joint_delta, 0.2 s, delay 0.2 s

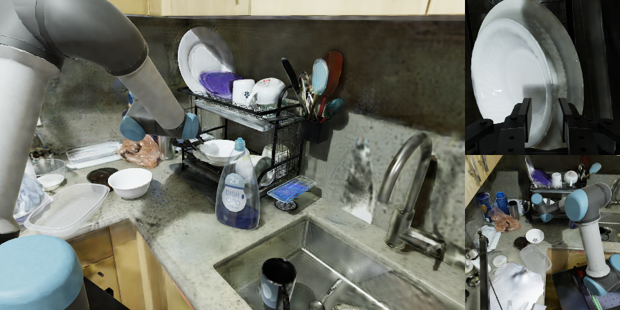R joints -146 -57 99 -164 -118 126, 588 416 147, 64 -13 -76, -75 12 -65, 24. Camera -8 -398 552, 63 66 -41, 73 -68 3

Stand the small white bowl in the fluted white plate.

R548328681505579411512
